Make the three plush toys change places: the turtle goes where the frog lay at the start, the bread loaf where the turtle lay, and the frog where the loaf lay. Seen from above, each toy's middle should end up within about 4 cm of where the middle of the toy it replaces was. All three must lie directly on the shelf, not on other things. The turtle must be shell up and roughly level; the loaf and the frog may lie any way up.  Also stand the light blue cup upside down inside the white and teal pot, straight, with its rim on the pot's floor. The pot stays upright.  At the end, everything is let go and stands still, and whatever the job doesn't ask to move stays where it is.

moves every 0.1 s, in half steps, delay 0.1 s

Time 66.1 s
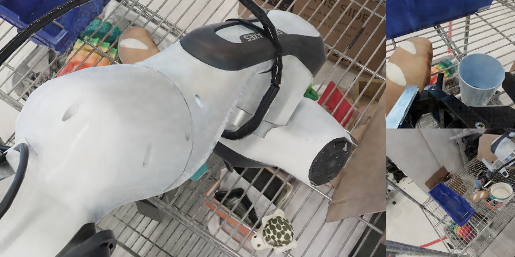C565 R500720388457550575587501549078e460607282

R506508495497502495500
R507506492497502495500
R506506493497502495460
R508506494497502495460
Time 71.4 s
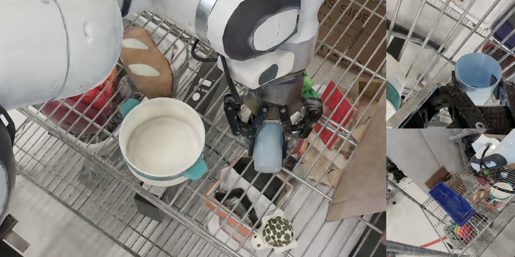C565 R525724344498592460600500496044e442617298

R492504491491500502490
R494502492491500502490
R493498494494500500490
R493498494494500500490
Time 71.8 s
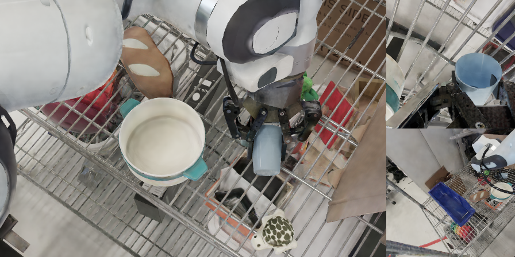C565 R525725343498591460600500496044e442617298

R493498494494500500490
R493498494494500500490
R493498494494502500490
R493498496493502502490
R494498498
R497498503
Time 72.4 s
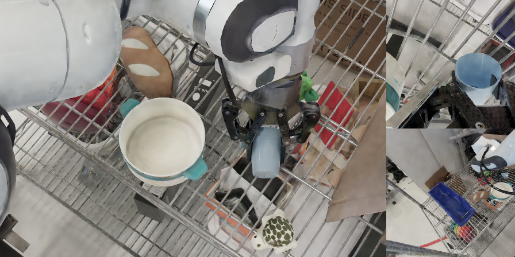C565 R525725342498590457600500495044e441617298

R501500504
R503500503
R504500501
hold
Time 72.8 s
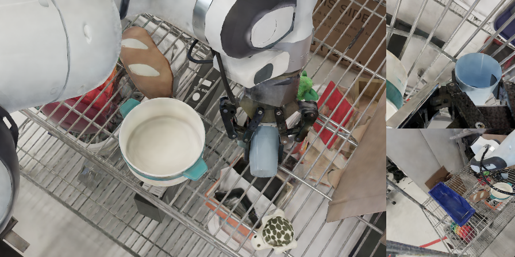C565 R524725342498590456600500495044e442619298

hold
hold
hold
hold
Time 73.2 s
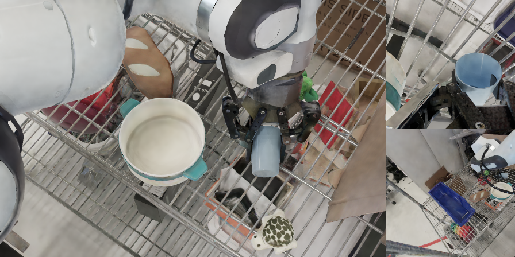C565 R525725343497590457600501495044e443619297

hold
hold
hold
R500500500500500500533
R500500500500500500533
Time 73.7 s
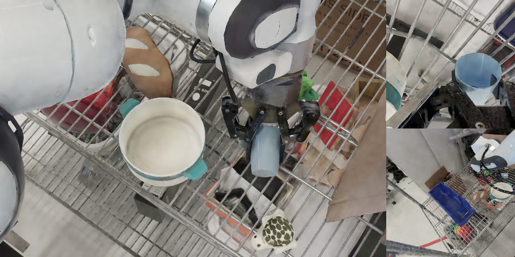C565 R524725343497590457600501495044e443619297

R500500500500500500533
R500500500500500500527
R500500500500500500518
R500500500500500500509
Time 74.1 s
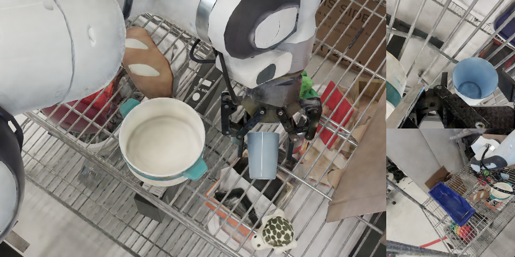C565 R524725343497590457600501495073e443619297

hold
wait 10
R495486494504500499500
R490472491509500498500
R492468491521500498500
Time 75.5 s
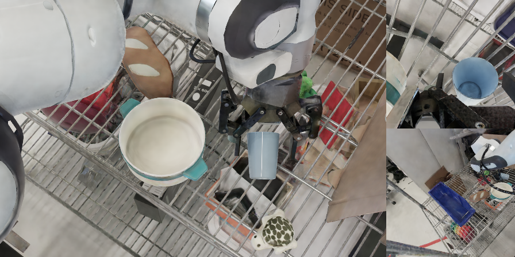C565 R525725343497590457600500495078e442618297

R492464493534498499500
R486462490545498503500
R478462481551500505500
R472464475557500504500
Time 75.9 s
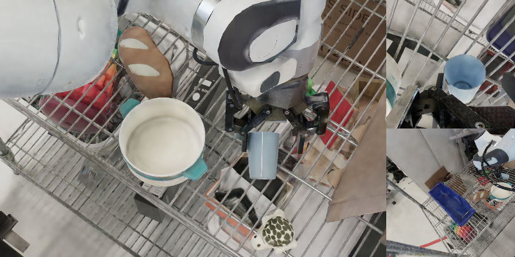C565 R528722344501595469600498496078e439608298

R464466473559500505500
R458468471559500505500
R457470469559498505500
R462470468558498502500
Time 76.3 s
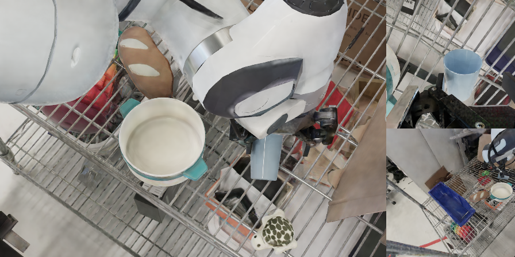C565 R528719343501600495600499496078e438593294

R466468465558498500500
R469466464556500500500
R471466462557500498500
R474466461555500497500
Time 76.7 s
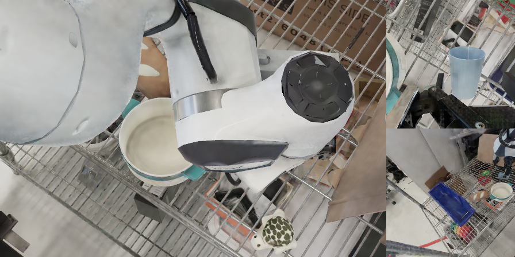C565 R527718341499597524600502496078e443583286

R475468457554498495500
R478470456552500494500
R478474454548500493500
R479480458533500493500
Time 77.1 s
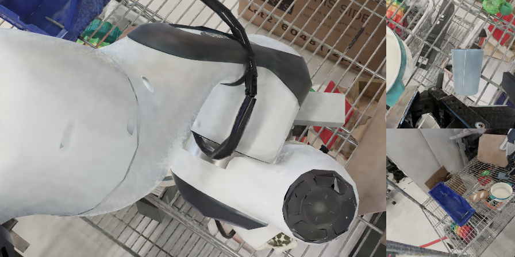C565 R526715339499586551600503497078e452577274

R475482464531500494500
R470484468532500497500
R469486472528500498500
R472488467526500497500
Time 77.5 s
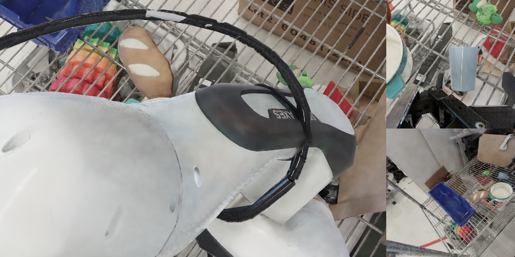C565 R527713336501575566600501497078e457575265

R475490465523500499500
R473492471515500498500
R474496474508502500500
R473500479
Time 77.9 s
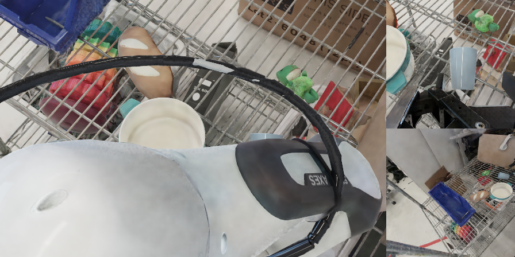C565 R527712334501566575600500498078e460575261

R472500481
R472502481
R473502479
R475502478
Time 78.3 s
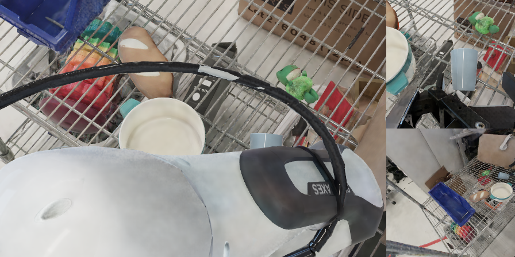C565 R526712334501565576600501498078e460575260

R483500480
R491498487
R498498493
hold
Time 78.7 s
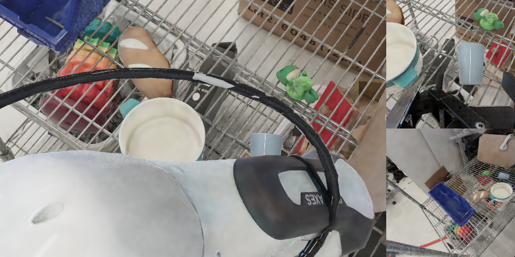C565 R523712332501565576600501497078e459573259

R502504501
R504506501
R504506501
R504504501
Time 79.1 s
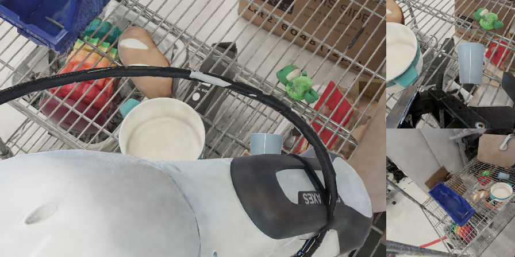C565 R523711332502566575600501497078e459573259

R504504501
R504504501
R504504501
R504504501
R504504501
R504504501
R504504501
R504504501
R504504501
R504504501
R504504501
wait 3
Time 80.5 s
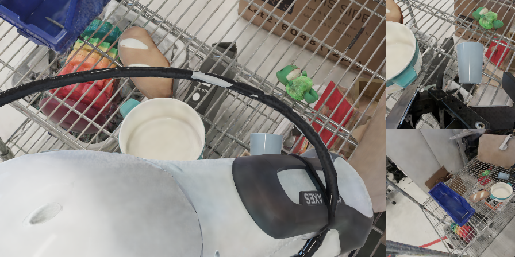C565 R523712332502566575600501497078e459573259

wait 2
R506522516498502499500
R510544530498504499500
R511548534
R506556543500506500500
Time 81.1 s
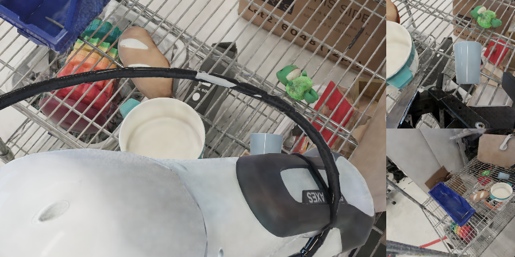C565 R524714333503566575600501496078e460575260

R504554543501506498500
R504544537501506498500
R504536535
R506528531499504498500
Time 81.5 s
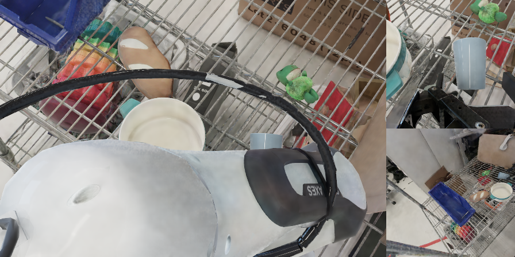C565 R525721338504566575600502493078e463581264

R505518526
R501514523
R496512520
R494510513
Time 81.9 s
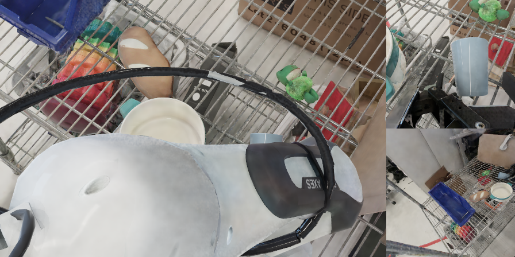C565 R525724341506566575600501491078e464585265

R493506508
R491500502
R493496496
R492494498501500498460
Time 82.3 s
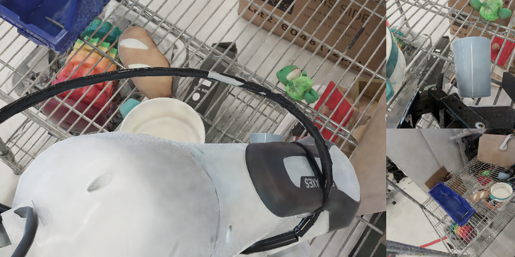C565 R525725341506566575600501491078e464585266

R494494500501500498460
R494494500501500498460
R494494500501500498460
R494494500501500498460
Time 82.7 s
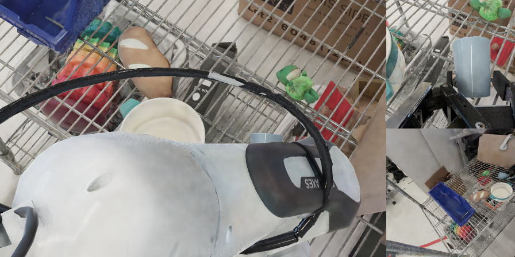C565 R525725341506566575600501491052e464585266

R494494500501500498460
R494494500501500498460
R492496500500500500460
R492496498500500500460
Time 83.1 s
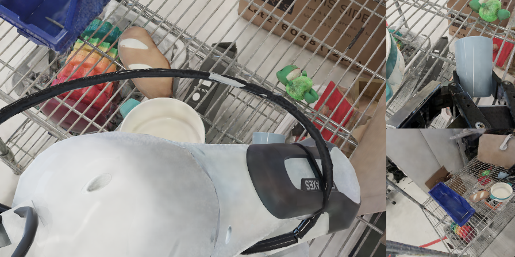C565 R525725341507566575600500491041e464585266

R492496498
R495494496
R497494497
R497494497
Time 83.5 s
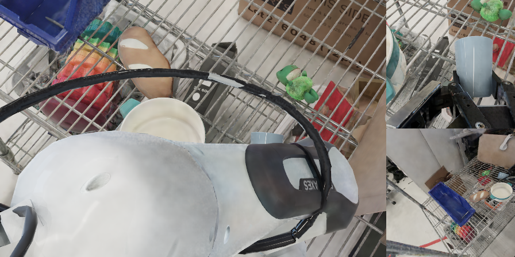C565 R524725341507566575600500491041e464585266

R499496498
hold
hold
hold
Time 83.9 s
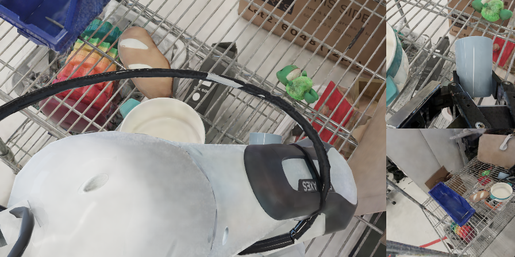C565 R524725341507566575600500491041e463584266

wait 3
R497482497496500499490
R492464493490500499490
R492448493478498496490
R491436495468496495490
R486426498456496495490
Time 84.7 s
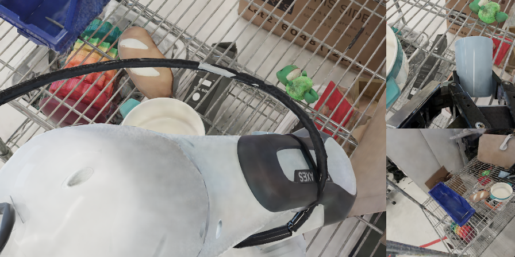C565 R525721340509569571600497491041e461581266

R483420501449496495490
R477420501447496495490
R473422498445496494490
R466430496445498494490
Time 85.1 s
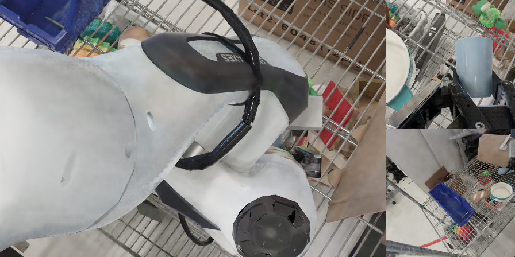C565 R523710341509584553600492496041e450572270

R458436494445498494490
R450444494445498494490
R441448495445498494490
R434456497444498498490
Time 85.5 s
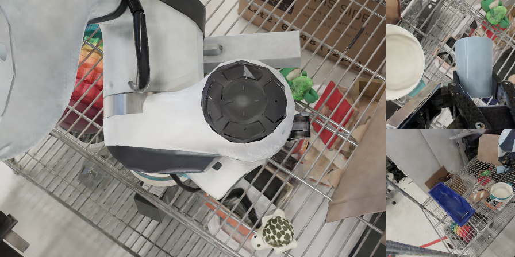C565 R518700342512595529599487502041e435565277

R432458497442500498490
R434460497442500498490
R440458499443498496490
R448456506442498493490
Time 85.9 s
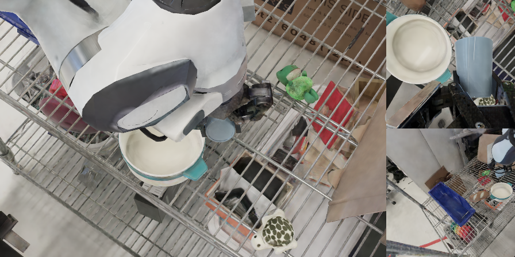C565 R506695342512599504599488509041e420563282

R455454510440498493490
R461456513440496491490
R464460516439496488490
R470474524437496488490
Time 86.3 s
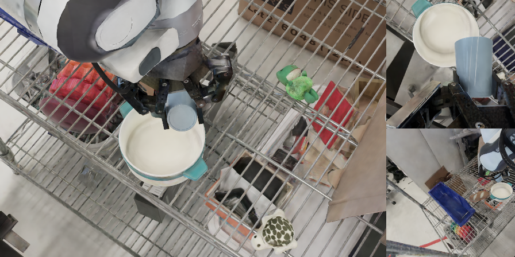C565 R494690342510597479599493515041e411565286

R476486532437496486490
R490512535437494486490
R501534534437494486490
R512536529452496486490
